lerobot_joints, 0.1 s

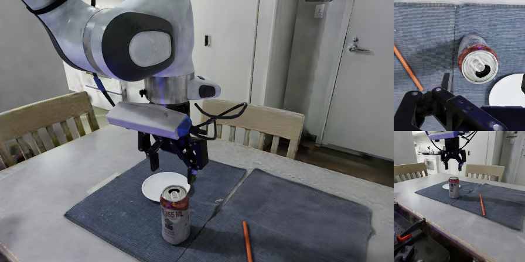R joints 4 -1 -12 -143 0 143 -14, 459 -68 166, 0 0 -100, -7 100 0, 84. Camera 107 -361 487, 75 50 -43, 55 -83 0
{"j1.pos": 3.9, "j2.pos": -1.3, "j3.pos": -12.5, "j4.pos": -143.3, "j5.pos": -0.3, "j6.pos": 143.2, "j7.pos": -14.3, "grip.pos": 100}

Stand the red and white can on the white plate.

{"j1.pos": 3.9, "j2.pos": 0.4, "j3.pos": -12.5, "j4.pos": -143.4, "j5.pos": 0.2, "j6.pos": 144.8, "j7.pos": -14.7, "grip.pos": 100}
